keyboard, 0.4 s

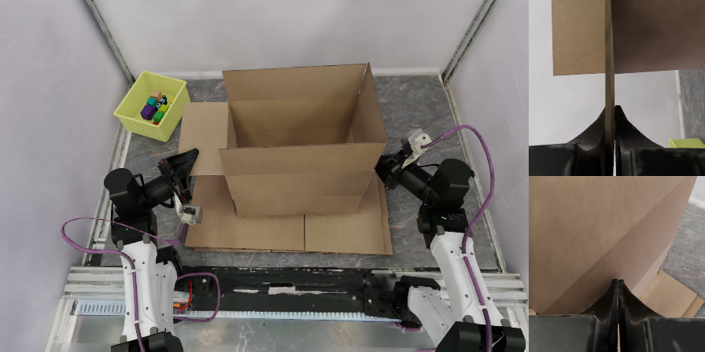R 230 740 436, -65 10 76, 76 3 65, 0. L -194 705 433, 83 5 55, -5 100 -1, 2. Camera 977, -4 88 47, 100 4 0

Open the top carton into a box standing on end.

R> d2 f9 w2 L> a2 f9 w2 x2
